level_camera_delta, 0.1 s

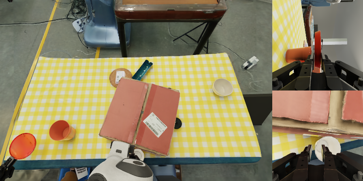R -38 757 0, 20 95 24, 97 -15 -20, 23. L -566 722 -28, 49 0 87, 0 -100 0, 14. Camera 876, -1 91 40, 100 1 0

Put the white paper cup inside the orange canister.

R503523497498500500500 L500500500500500500486
